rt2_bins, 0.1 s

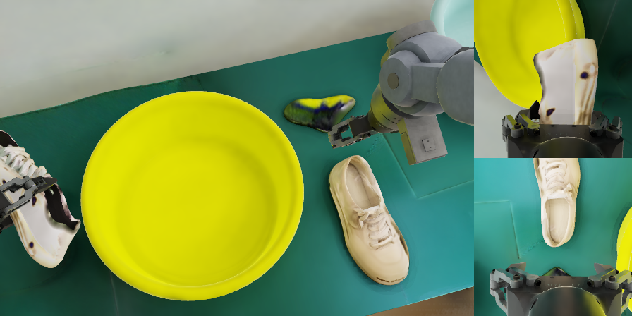R 480 -263 180, 22 -1 -98, -17 98 -5, 103. L 400 278 220, 55 -38 -75, -33 72 -61, 83. Camera 106 -12 943, 42 -3 -91, -8 -100 0

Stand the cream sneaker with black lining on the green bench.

0 128 128 128 128 128 128 0 127 137 121 119 123 131 153
